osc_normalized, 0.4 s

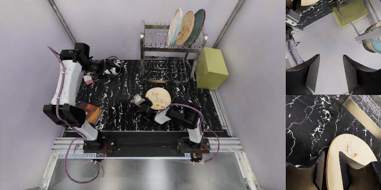R 315 4 56, 95 20 -24, 30 -78 54, 29. L 331 165 343, 26 -69 -67, 90 -9 43, 47. Camera -119 10 853, 51 1 -86, 0 -100 -1

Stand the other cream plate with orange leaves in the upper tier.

[0.021, -0.061, -0.141, 0.001, -0.001, 0.002, 0.32, 0.000, 0.000, 0.000, 0.000, 0.000, 0.000, -0.06]
